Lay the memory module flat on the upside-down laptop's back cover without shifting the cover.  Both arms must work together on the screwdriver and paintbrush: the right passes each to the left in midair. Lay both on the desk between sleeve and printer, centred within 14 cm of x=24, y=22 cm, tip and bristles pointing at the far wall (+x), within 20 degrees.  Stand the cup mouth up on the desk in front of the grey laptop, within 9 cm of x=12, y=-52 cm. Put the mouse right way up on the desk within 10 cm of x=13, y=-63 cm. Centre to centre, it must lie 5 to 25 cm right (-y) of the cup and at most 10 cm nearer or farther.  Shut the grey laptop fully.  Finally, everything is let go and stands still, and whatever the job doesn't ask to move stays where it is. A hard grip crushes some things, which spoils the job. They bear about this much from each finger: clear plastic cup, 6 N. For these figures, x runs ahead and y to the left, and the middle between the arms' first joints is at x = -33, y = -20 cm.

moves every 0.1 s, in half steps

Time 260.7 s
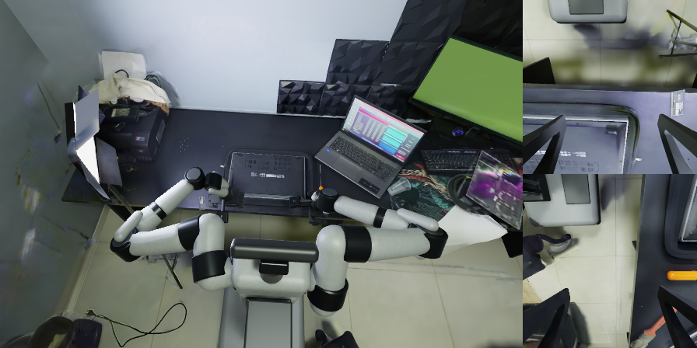C559 R553769360500600497507503600089e605681306 L466767368504600499400504505089e400711312

R504506514503508503460
R511512528508514507460
R519520543512522508460
R526526545514528510480
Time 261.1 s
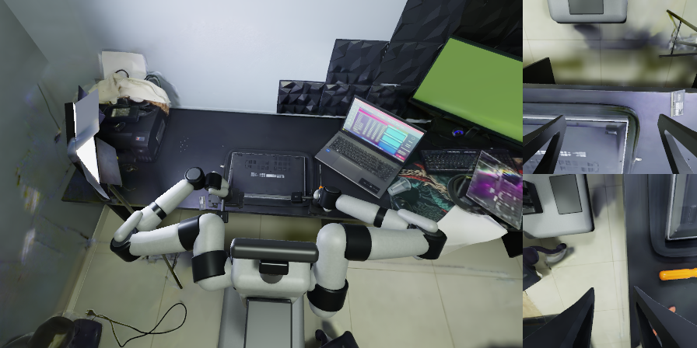C559 R554771366494600504517497599036e606684306 L466767368504600499400504505089e400711312

R527528550515530513495e501512502
R528530546515532513500e501512504
R524524553518530511500
R513520556519528514500
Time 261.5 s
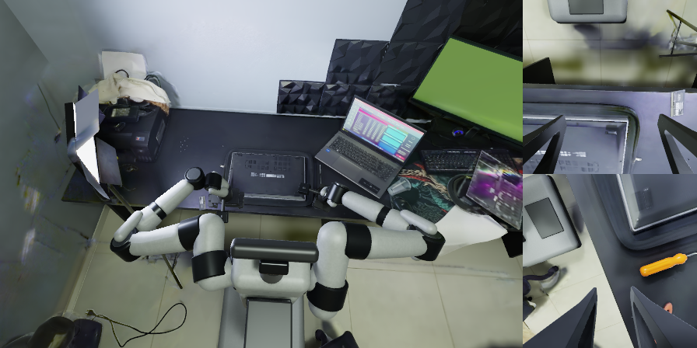C559 R560776376488598517539488591034e607688306 L466767368504600499400504505089e400711312

R516526546515530515500
R514526544515530515500
R512522543516530515500
R513522541518530516500
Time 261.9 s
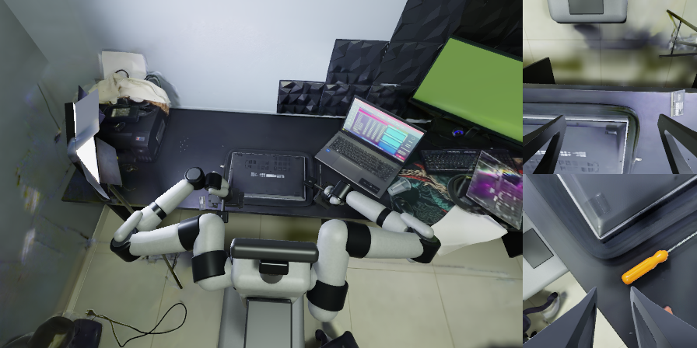C559 R563781385484594531559484579034e608694306 L466767368504600499400504505089e400711312

R514520539517532513500
R514520537517532513500
R508516536518530516500
R510516532516530515500
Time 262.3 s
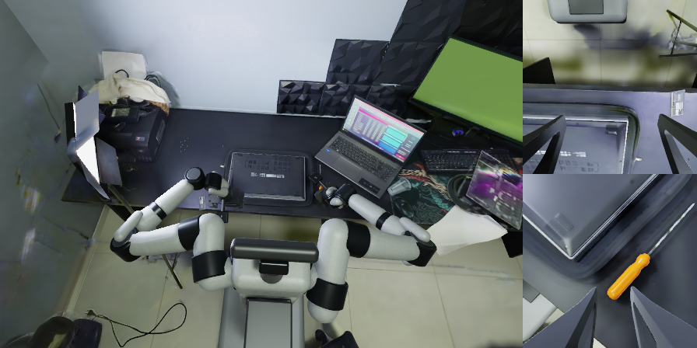C559 R565784392483587546576482562034e608701305 L466767368504600499400504505089e400711312

R511514528517532513500
R508510529517532513500
R509512528516530515500
R511510528516532515500
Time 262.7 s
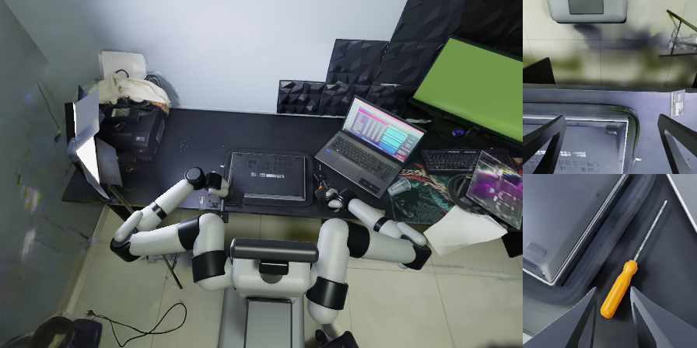C559 R567786397487580559589484542034e607708304 L466767368504600499400504505089e400711312

R513512527517532513500
R509512526517532513500
R511512526516532515500
R502528507514534517500e421692419
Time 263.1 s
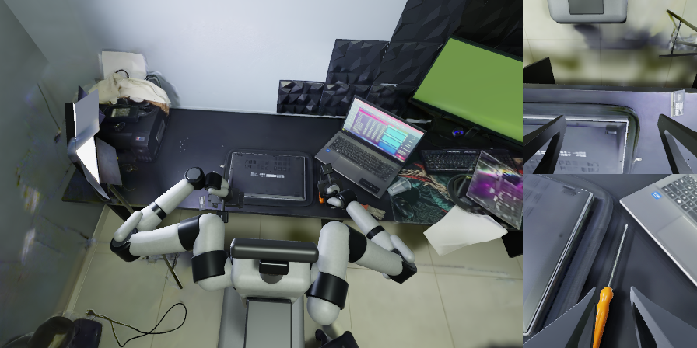C559 R572784406495569572597487520034e603726298 L466767368504600499400504505089e400711312

R490552478502522515500e431628443
R488536490502516513500
R505496518512516508500
R511488526515518506500e449552489
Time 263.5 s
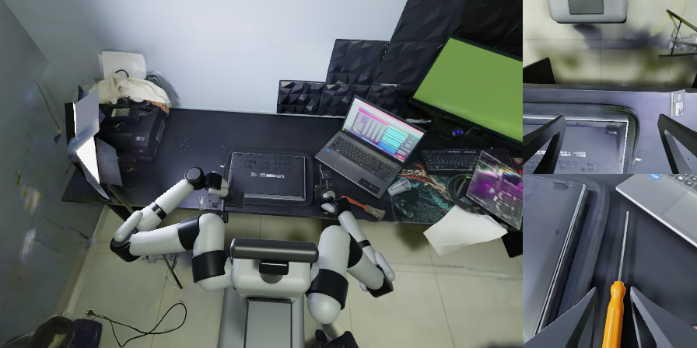C559 R570789405498565576600494508034e592743291 L466767368504600499400504505089e400711312

R509506511507516506500e449550487
R499512504502512507500
R504506507505512506500
R511504512507514504500e454534493
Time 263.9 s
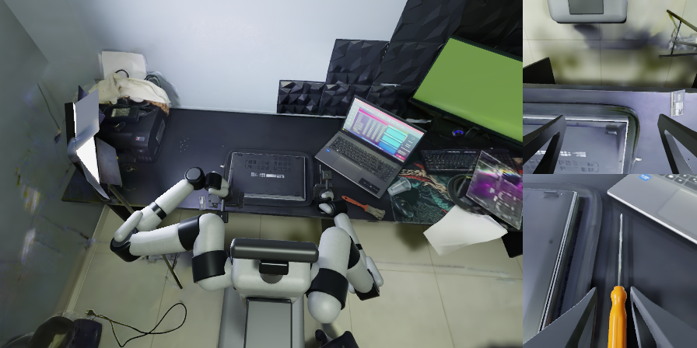C559 R571790407502563578600498499034e584750289 L466767368504600499400504505089e400711312

R513502512509516505500e444538492
R501508504505508506500
R500506500
R508502502e487508501
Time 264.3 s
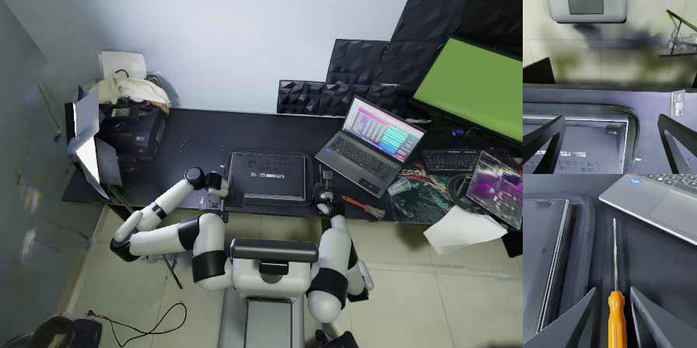C559 R571791408505560580600500494034e578755288 L466767368504600499400504505089e400711312

R508500502e489506501
hold
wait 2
L493504508502498501500e502504501
L475518535504494499500e506514502
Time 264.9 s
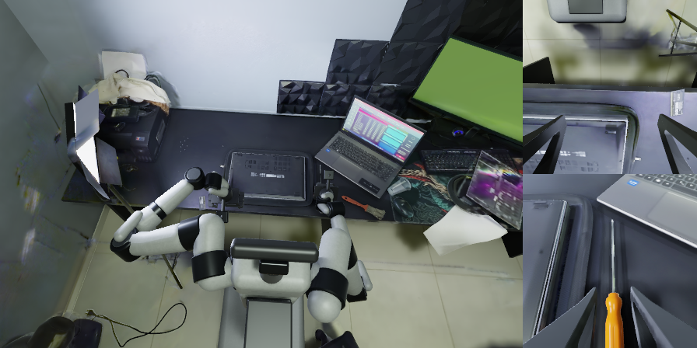C559 R572791408505560580600500494034e577755288 L465767369504600500400504505089e401711312

L448538564508488500500e510528503
L426556583508482500500e515542504
L416570576504482501500e521548506
L407580561500482500500e523552507
